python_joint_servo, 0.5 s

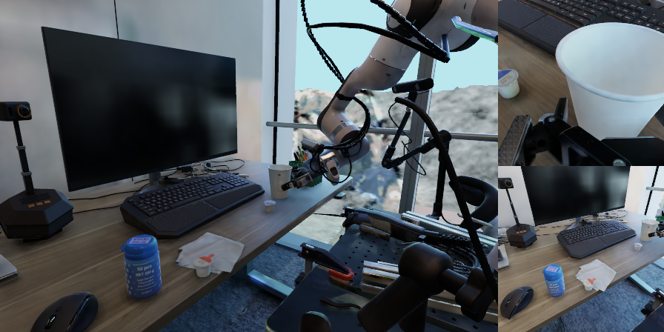R joints -44 55 10 -96 76 121 33, 642 -202 43, 62 67 -40, 73 -68 -1, 88. Camera 120 610 340, 61 -76 -23, -78 -63 0
arm.servo_j([-0.765, 0.958, 0.170, -1.679, 1.331, 2.113, 0.583])
arm.gripper.move(0.088)

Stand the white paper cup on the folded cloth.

arm.servo_j([-0.769, 0.947, 0.171, -1.692, 1.334, 2.114, 0.576])
arm.gripper.move(0.076)
